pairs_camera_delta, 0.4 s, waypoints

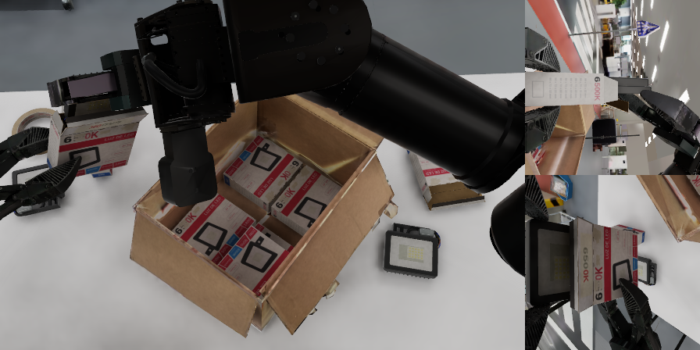R -199 -105 627, -59 -4 81, -79 23 -57, 90. L -260 -34 684, 87 -44 20, 49 80 -36, 37. Camera 838, 0 -48 -88

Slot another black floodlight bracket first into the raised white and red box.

R: position x=-7 y=+10 z=+10 rotation rx=-0.1 ry=-0.1 rz=-0.3 grip=-17 | L: position x=+0 y=+0 z=+0 rotation rx=+0.0 ry=-0.1 rz=+0.0 grip=-18
